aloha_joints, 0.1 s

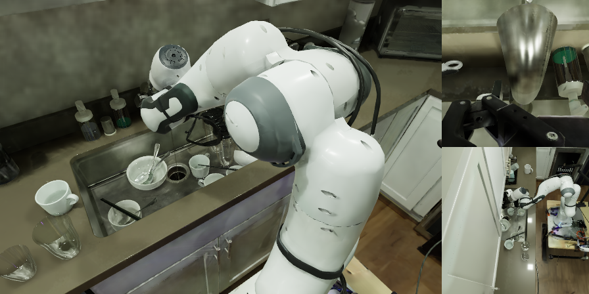R joints 11 4 -9 -125 -10 171 14, 700 22 175, 66 -2 -75, 4 100 1, 87. Camera -89 264 705, 61 -40 -69, -55 -83 0
[0.183, 0.077, -0.164, -2.177, -0.167, 2.977, 0.243, 1.00]

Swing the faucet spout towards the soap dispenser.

[0.284, 0.162, -0.199, -2.043, -0.368, 2.829, 0.561, 1.00]
